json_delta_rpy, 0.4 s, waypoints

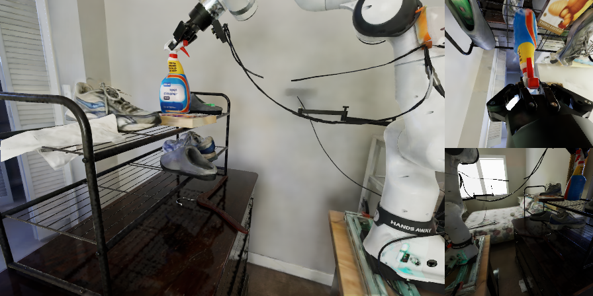R 775 -75 569, 69 16 -70, -19 98 4, 34. Camera 287 674 436, 33 -90 -27, -93 -36 5

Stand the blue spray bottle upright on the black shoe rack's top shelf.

{"arm": {"position": {"x": 15.7, "y": -3.6, "z": 5.0}, "rotation": {"roll": -1.7, "pitch": -1.0, "yaw": -1.2}, "grip": 0.00}}
